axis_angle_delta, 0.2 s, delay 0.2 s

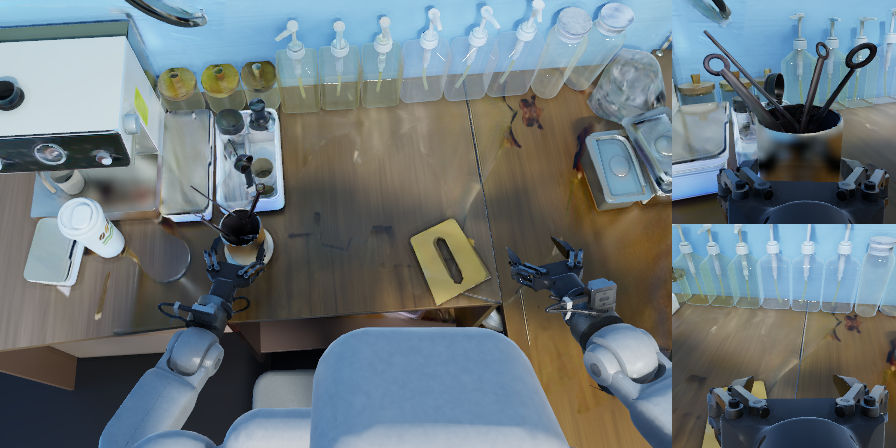R 417 -339 220, 79 20 -58, 23 -97 -1, 89. L 488 232 87, 94 -22 -26, -23 -97 0, 87. Camera 31 17 1312, 37 1 -93, 0 -100 -1

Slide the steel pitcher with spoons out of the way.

left position: 0.6 -10.0 -0.2; rotation: -0.02 0.02 -1.00 12.4; gripper: 7.6
